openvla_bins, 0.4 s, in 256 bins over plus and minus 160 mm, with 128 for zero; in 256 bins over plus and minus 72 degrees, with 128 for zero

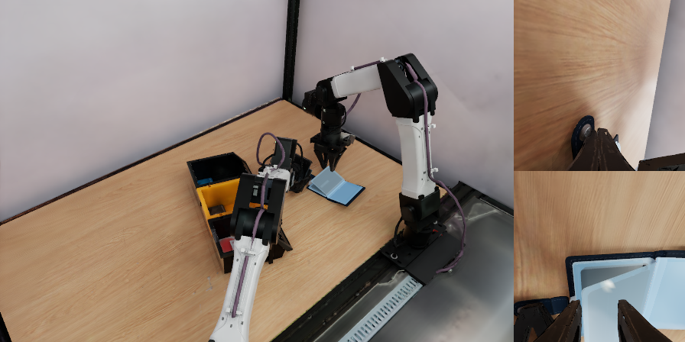R 213 -14 1189, 3 86 50, 77 30 -57, 24. L 154 4 1217, 53 -3 85, 36 -90 -25, 0. Camera 796, 0 -77 -64

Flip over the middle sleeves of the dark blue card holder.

155 141 111 127 128 126 88 128 128 128 128 128 128 1
